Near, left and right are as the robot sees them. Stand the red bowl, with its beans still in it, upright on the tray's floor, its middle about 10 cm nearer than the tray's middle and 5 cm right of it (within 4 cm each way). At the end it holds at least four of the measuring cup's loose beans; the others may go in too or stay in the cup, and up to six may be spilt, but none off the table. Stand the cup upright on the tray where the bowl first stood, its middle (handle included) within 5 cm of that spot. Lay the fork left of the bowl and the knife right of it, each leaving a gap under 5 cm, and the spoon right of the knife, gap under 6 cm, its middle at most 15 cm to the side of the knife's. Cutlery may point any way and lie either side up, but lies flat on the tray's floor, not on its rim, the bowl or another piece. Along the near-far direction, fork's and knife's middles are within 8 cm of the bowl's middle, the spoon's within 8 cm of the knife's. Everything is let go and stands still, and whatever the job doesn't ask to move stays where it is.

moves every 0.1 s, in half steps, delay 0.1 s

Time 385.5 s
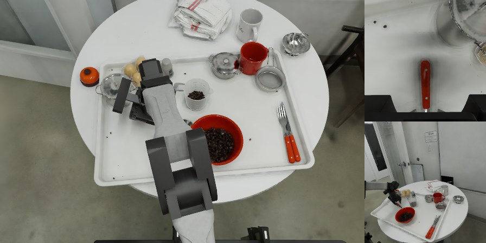C563 R483693347470593522520484597034

R490522512
R491518513504498501500
R490516515
R490510512
R491506511
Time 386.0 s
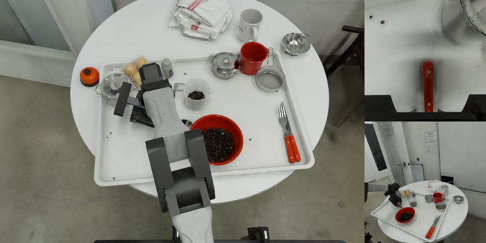C563 R483697347470593521520484597034

R491502511
R491500511
R489500509
R489500509
R491502511
R492502509
R493502505
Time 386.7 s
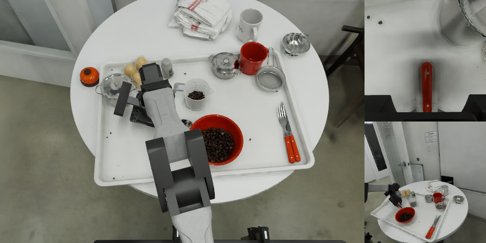C563 R482697349469592523520483596034

R494502500
R494502500
R494502500
R494502500
hold
hold
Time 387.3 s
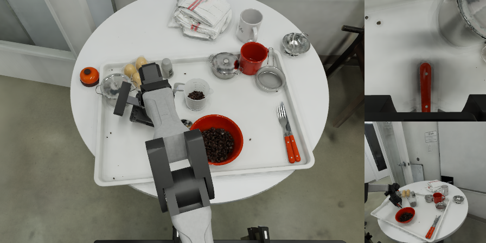C563 R482697349470592523520483596034

R497502500500500500467
R497502500500500500467
R498500499500500500480
R501500498499500502490
R503500497497500500490
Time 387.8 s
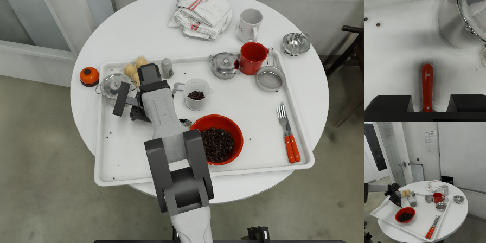C563 R481697349469592524520482596011

R503500497497500500490
R499472504502500501490
R498446509506500502490
R486408507510498504490
R474370506515496505490
R482324503520502507490
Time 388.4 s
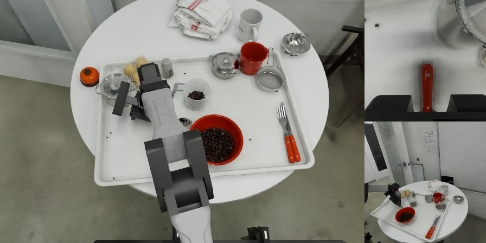C563 R481695349469592524519481596011

R494292500525510508490
R548302497519532509490
R596332499515550507490
R646392494505568507490
R686442489496584505490
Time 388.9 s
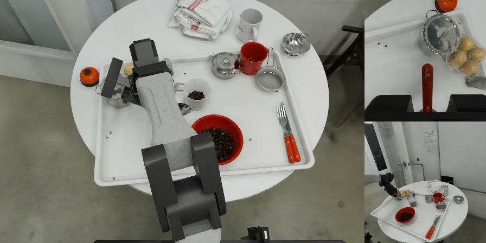C563 R485665349469587538533473590011

R702478487492592503490
R694488483493594505490
R679490486498594506490
R668490489502594507490
R667498494505592507490
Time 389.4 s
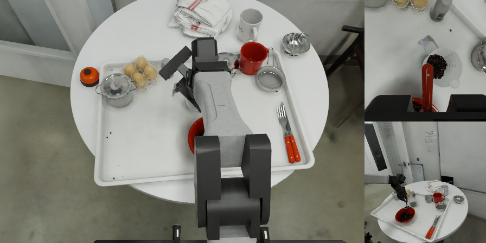C563 R523669347491591541577480561011

R668516492503590505490
R667544491502586504490
R661568491499580504490
R638584493497564503490
R619582494497548503490
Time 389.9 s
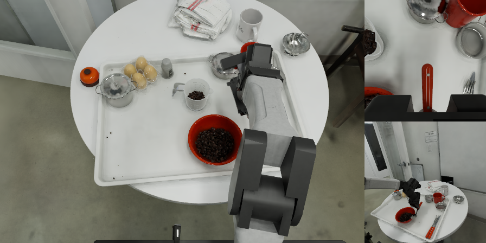C563 R555680345510591539597482516011

R585566500499532502490
R560552507502522501490
R537536509503514500490
R529530509503512500490
R520524507503510500490
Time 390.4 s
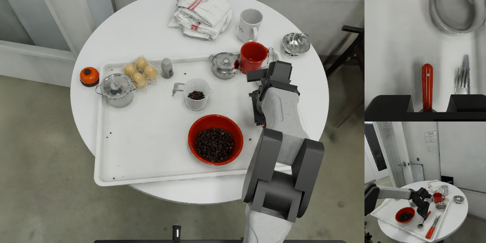C563 R566694344514593535599484505011

R522520506501510498490
R519508503501508498490
R515498505503508500490
R513494500503508500490
R513494498501508498490
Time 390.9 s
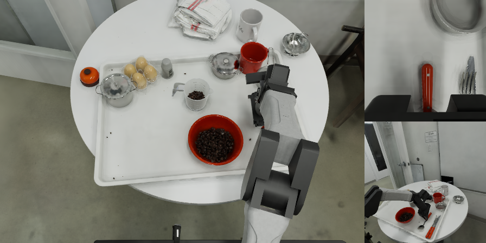C563 R566697345514593535599484504011

R513494498501508498490
R513494498501508498490
R511494499503508500490
R511494499503506500490
R511494499
R510496498
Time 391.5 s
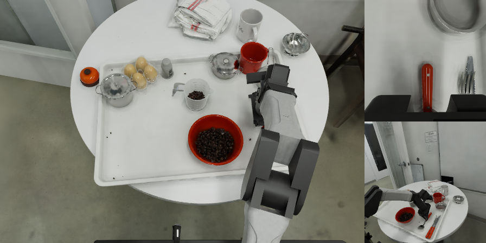C563 R567697345515592535599483503011

R508496497
R505496497
R500496497
R497498497
R497496497
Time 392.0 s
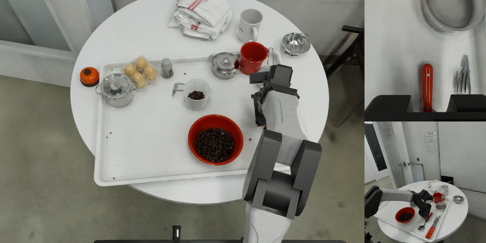C563 R568697345516592535599483501011

R497496500
R497494497
R498494499
R498494499
R497494500
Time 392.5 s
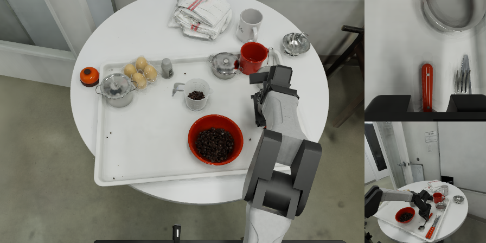C563 R568697345516592536599483501011

R497494500
R498494499
R497494500
R497494500
R498496499
R498494499
R497494500
R497496500499500502514
R497496500499500502513
R499496502500500500513
R499496504
R499496507
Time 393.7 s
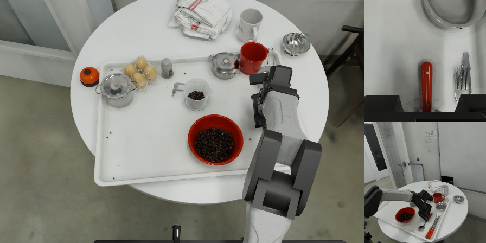C563 R568697344516593534599483501024

R499496507
R501496508
R497470513506500500500
R493446518510498498500
R495424515513498498500
R498410511517496499500
R519428484523494504500
R542454460528492511500
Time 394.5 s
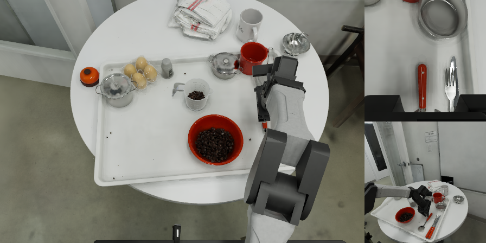C563 R568683344516590540598482501024

R572484441531494511516
R606498438536498507516
R596512459530500502508
R571518482521500500500
R535512512517496496500
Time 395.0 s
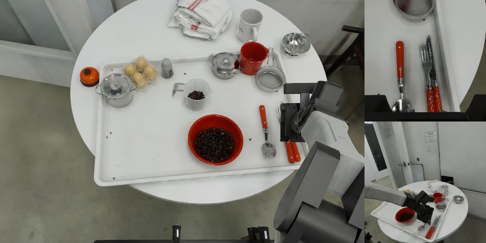C563 R585682328512587549599490493039

R502510523513492498500
R491514516507492498500
R491518511504492498500
R491518508504494498500
R492518506504494498500
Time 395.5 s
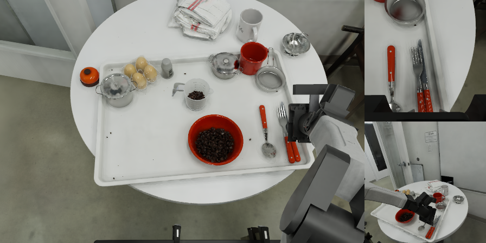C563 R586681330512584553599489494039

R492518503
R494516500
R497512500
R500510497
R498512493
